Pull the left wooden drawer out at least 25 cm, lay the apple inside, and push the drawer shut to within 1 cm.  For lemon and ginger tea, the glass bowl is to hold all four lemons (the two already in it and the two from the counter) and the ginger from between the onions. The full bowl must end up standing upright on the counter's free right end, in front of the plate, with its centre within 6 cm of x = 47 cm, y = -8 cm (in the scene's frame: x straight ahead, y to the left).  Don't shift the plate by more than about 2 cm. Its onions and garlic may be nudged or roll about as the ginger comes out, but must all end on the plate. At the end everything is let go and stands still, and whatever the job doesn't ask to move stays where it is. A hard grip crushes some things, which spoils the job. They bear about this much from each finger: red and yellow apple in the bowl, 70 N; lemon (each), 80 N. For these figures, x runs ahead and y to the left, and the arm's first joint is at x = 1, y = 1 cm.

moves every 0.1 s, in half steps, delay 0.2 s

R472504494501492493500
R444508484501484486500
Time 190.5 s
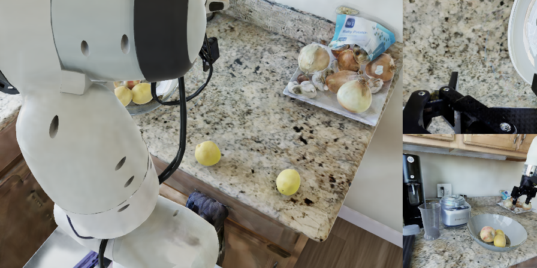C552 R493666437504599509419498559088e472552323

R431512482502480481500
R418512475506478476500
R418510469507478475500
R429506468508480476500
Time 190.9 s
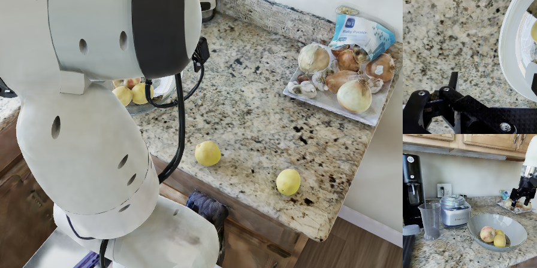C552 R485668437508599509415502552088e471552323

R428504465507478475500
R428504465508478473500
R433504469508480476500
R429506471510478475500
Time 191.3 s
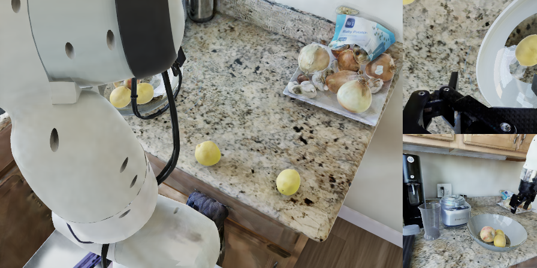C552 R473670433517598511410511541088e467552320

R428506469510478475500
R435504473508480476500
R430506473508478476500
R427506474508476476500
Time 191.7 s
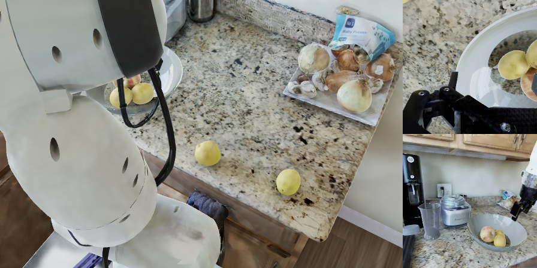C552 R460672430526595516407521530088e464552317

R434504474508478476500
R431506472508478476500
R428506472507478475500
R436506475506480476500
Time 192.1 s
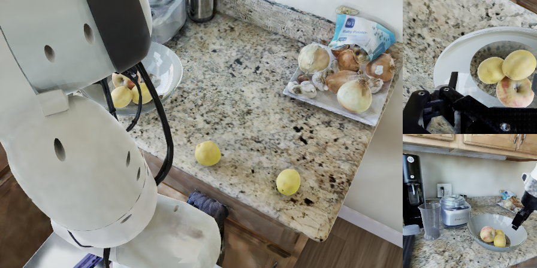C552 R448673427533592523406529519088e461552316

R430510476504480475500
R425512480505478474500
R428512485504480478500
R421520487506478476500
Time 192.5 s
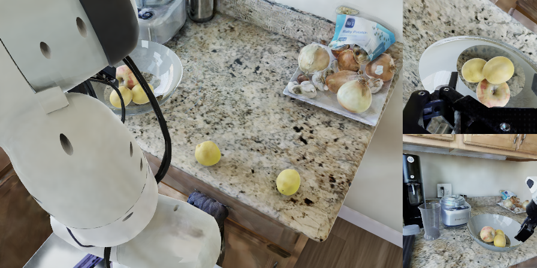C552 R437675422540586530409540508088e459553316

R420526489504476475500
R429528493504480478500
R425540495502478478500
R424550497503476477500
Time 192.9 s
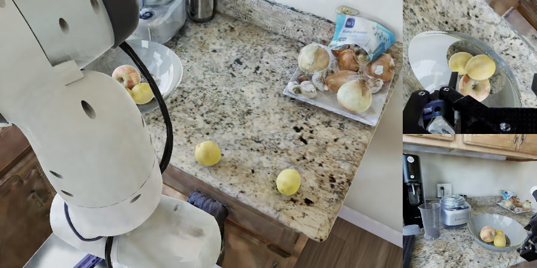C552 R426678419547580538415552497088e459554324

R434548500502480481500
R436564498500478480500
R439572504502476478500
R451564505502480481500
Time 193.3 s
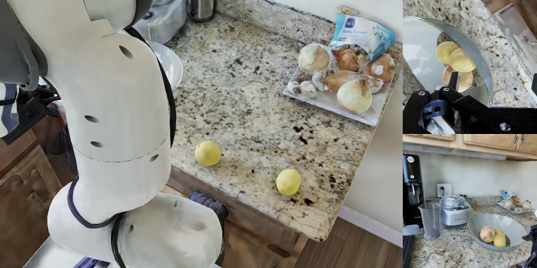C552 R417683417551573546423562487088e461557340

R455576506503478480500
R458580508503476477500
R464574510504478478500
R469582511504478478500
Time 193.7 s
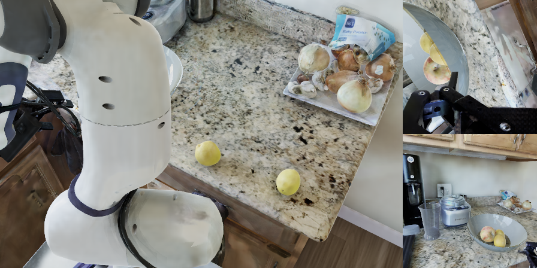C552 R410693417552567553432570478088e459566355

R472586514506478476500
R478580516507480478500
R478586516507478478500
R479590517507476478500
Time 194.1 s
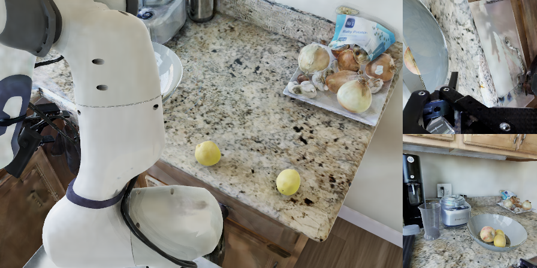C552 R406704417552561560444577470088e452575365

R482582517507478481500
R482586517507478478500
R482582517507478478500
R482578517507478478500
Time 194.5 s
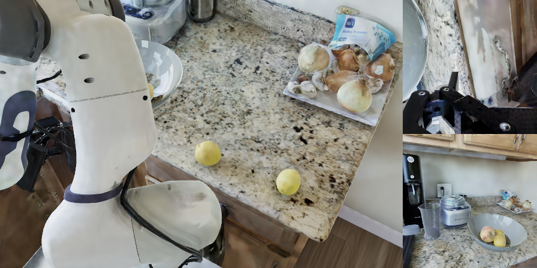C552 R404717418550555567456583466088e445586372

R485554513505484484500
R485544513505486484500
R485534516504486485500
R487530517504486485500
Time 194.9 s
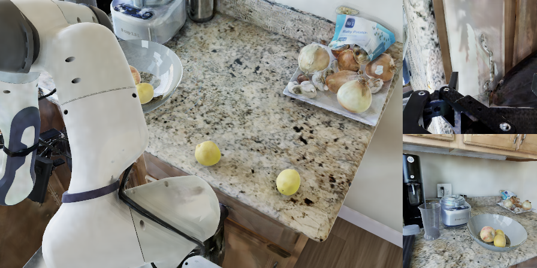C552 R403730419548549573466587464088e438597375

R489528514504486488500
R490524513504488488500
R491520511504490488500
R491516511503490490500
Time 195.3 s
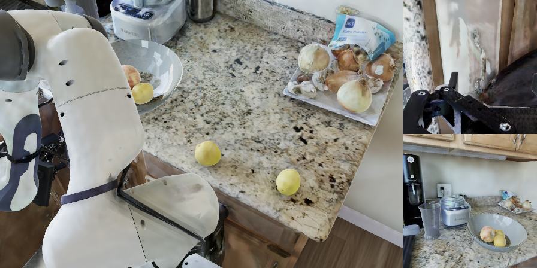C552 R402734420546547575471588463088e435602376

R491516511503490490500
R491514511505490491500
R494510511505492491500
R494504508503494492500
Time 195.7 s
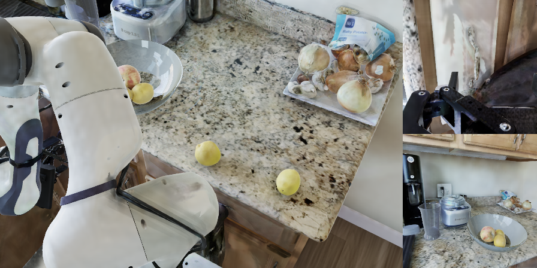C552 R401737420545545577475589462088e433605376

R494500508502494494500
R494496508504496495500
R495494509504496495500
R497494508504496495500
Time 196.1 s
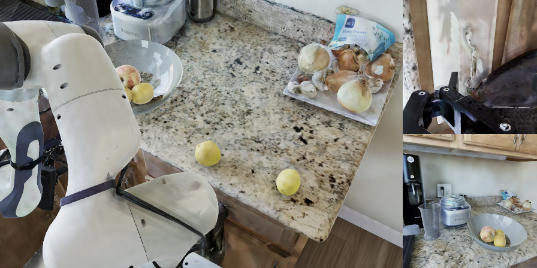C552 R401739420545544577477590462088e432606376

R496496505504496495500
R498498503
hold
hold
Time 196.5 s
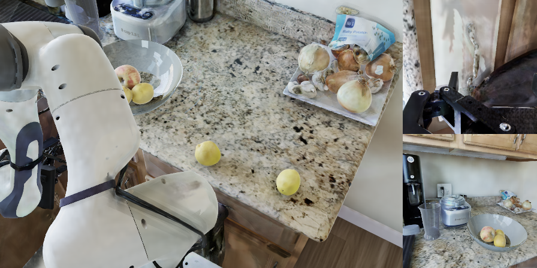C552 R400738421545543579479590463088e432607376

hold
hold
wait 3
R508504522499500502460
R515506542499500502460
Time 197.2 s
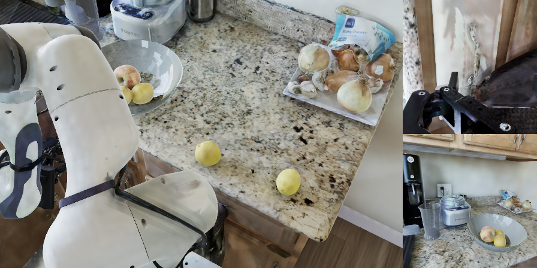C552 R400738421545542579480591463088e431607376

R524510561497500500460
R527514569496500502465
R520516549495502504476
R520520543495502504486
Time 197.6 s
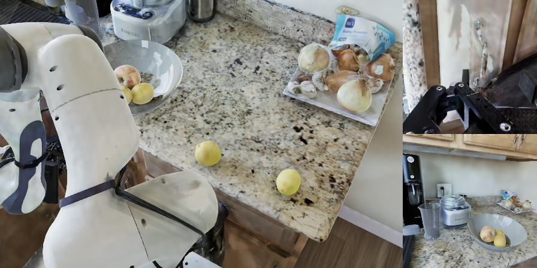C552 R403738429545539580481592465054e432607376

R516522535494500505500
R512524534494500505500
R509522525494500505500
R508522522493500502500
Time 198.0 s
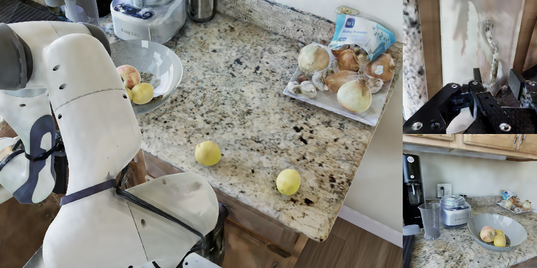C552 R406739435545539580481592466040e434608378

R508522519493500502500
R508522516495500504500
R508522516494500505500
R509522515494500505500
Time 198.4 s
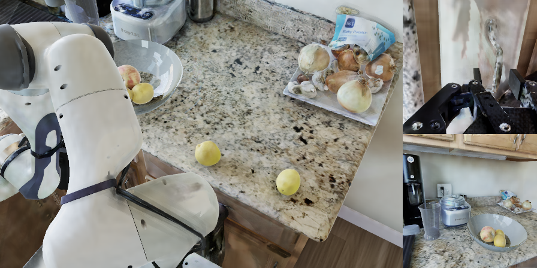C552 R407740438545539580482592465040e435609379

R509520515494500505500
R509520515494500505500
R504518511494500505500
R502516507494500505500
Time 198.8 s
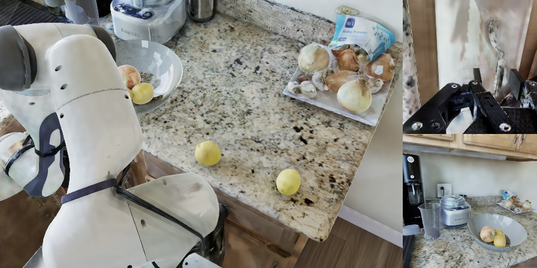C552 R409742441545539580481592465040e436610380

R500514503495500504500
R500512500495500504500
R498512499495500504500
R498510499495500504500
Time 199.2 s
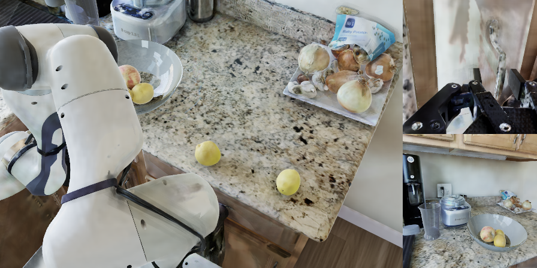C552 R409742442545540580481592465040e436610380

R500510500495500504500
R503506500
hold
hold
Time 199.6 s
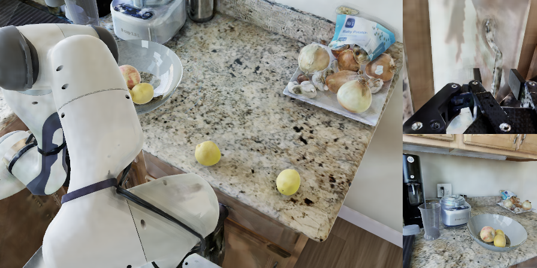C552 R409743442545541579480591464040e436611380

hold
R497498498
R497496498
R497496498
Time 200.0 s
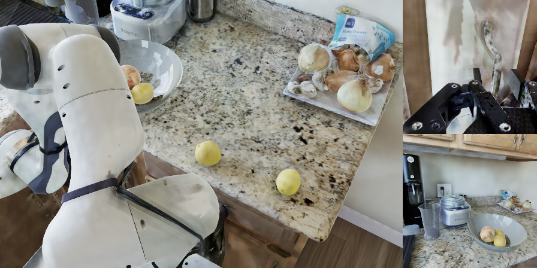C552 R409744442545542579480591463040e437611380

R498496499
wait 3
R501498498500500500460
R501498498500500500460
R501498498500500500462
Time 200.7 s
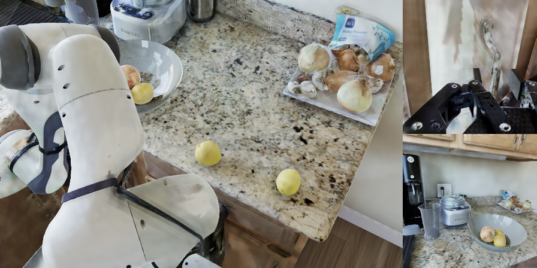C552 R409744442544543579480590463038e437611380

R501498498500500500473
R501498498500500500483
R501500498500500500488
R501500498500500500488
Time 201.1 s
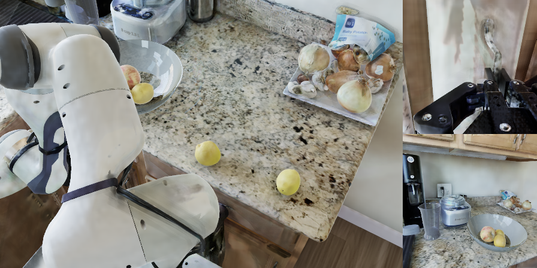C552 R409744442545542579480591463012e437611380

R501500498500500500488
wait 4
R485500473
R470500447
R460500434
R449498412
R440498401
R444498406
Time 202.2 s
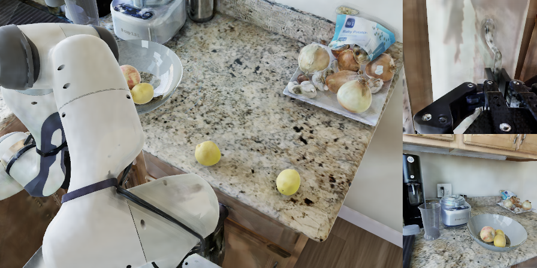C552 R406744437544543579480590462012e435610379

R444498406
R445498407
R451498419506504499490
R451498416506504499490
